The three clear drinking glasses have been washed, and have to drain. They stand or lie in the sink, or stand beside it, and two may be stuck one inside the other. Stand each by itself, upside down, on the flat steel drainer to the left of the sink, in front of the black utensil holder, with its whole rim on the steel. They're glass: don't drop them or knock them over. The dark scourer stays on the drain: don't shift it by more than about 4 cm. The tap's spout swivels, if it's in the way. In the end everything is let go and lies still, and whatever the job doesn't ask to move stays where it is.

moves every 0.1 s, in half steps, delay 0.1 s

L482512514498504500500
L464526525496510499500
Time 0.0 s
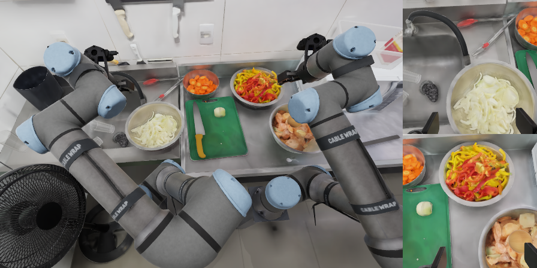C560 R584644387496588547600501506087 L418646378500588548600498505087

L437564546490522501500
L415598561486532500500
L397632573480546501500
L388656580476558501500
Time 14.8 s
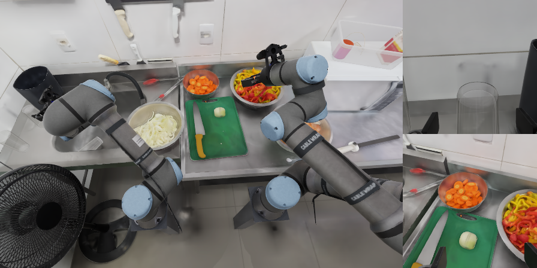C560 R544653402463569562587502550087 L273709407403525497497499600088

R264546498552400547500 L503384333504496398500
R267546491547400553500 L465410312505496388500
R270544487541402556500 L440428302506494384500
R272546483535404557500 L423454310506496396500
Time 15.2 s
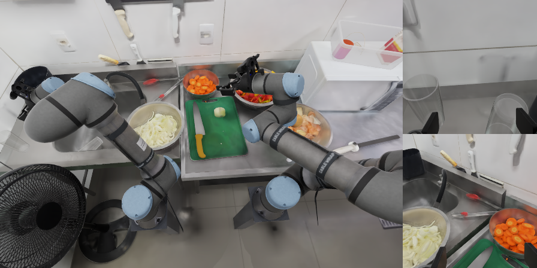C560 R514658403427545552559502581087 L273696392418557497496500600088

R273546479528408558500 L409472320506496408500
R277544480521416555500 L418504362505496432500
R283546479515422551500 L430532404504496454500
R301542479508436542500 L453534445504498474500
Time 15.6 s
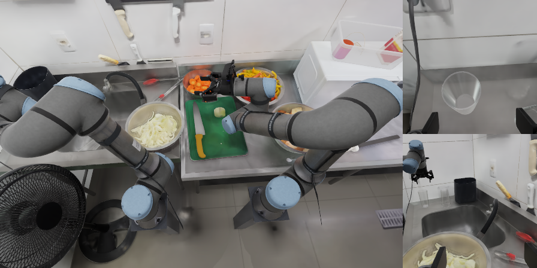C560 R486662402405520523524501597087 L263693371445584497495500600088

R319538479505446535500 L472534472502498486500
R351530482503460525500 L486522486501500492500
R377522485502472518500 L493512493
R417516489500482512500 L499506496
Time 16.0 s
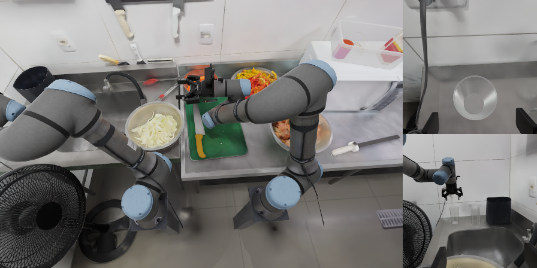C560 R464666400400504500500500600087 L258696367452588498494499600088

R446510493499490506500 L500504498
R470506496499494504500
R486502498
R492502499
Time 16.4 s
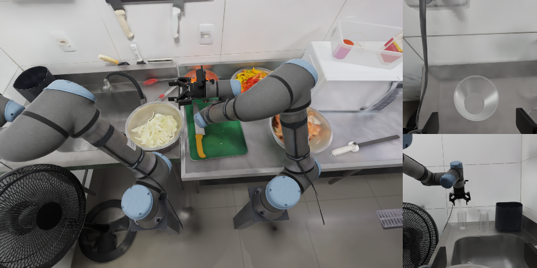C560 R456668399400500495495500600087 L258697366453588498494499600088

hold
hold
hold
hold
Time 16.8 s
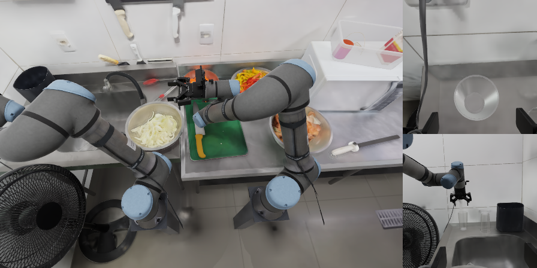C560 R455668399400500494494500600087 L258697366453588498494500600088

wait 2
L488526502
L475552505
L459584505
L447606503
L445602501
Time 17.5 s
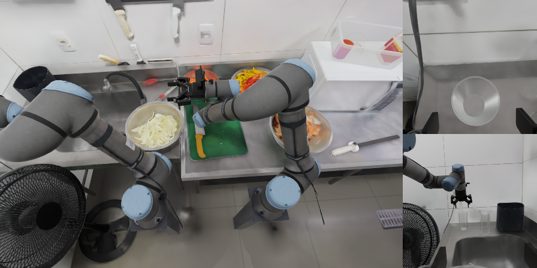C560 R455668399400500494494500600087 L256702367453588498494500600088

L450594499
L464568497
L476544499
L486524498
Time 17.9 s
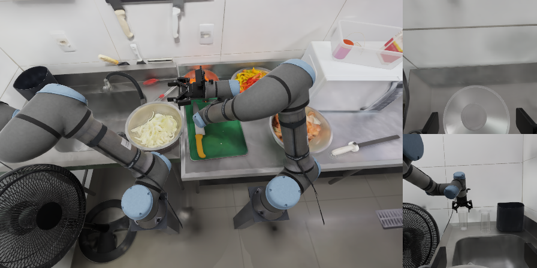C560 R455668399400500494494500600087 L250713367453588498494500600088

L492512499
L496506499
L498504500
hold
